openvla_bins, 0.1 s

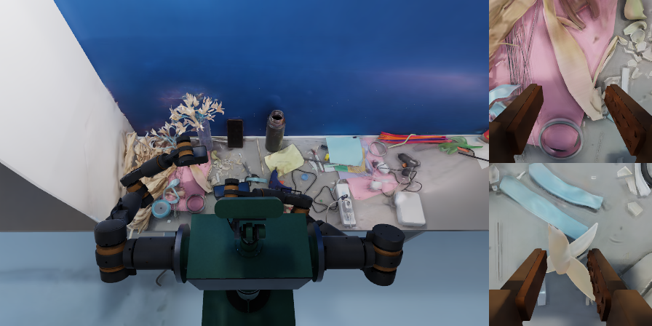R -58 147 1290, -5 29 96, 99 -13 9, 25. L -227 6 1296, -3 31 95, 99 -14 8, 39. Camera 1266, -1 -49 -87

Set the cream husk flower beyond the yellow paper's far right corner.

138 110 128 130 127 132 74 128 128 128 128 128 128 143
